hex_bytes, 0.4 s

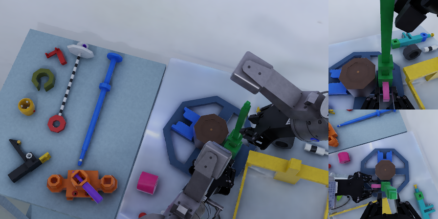R 153 859 349, -42 86 29, 56 -1 83, 23. L 117 994 329, 49 49 73, 83 -1 -55, 23. Camera 1031, 0 91 41, 100 0 0

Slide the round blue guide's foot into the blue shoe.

800800800800800800AA68307DC68D7ED80B82DAB1
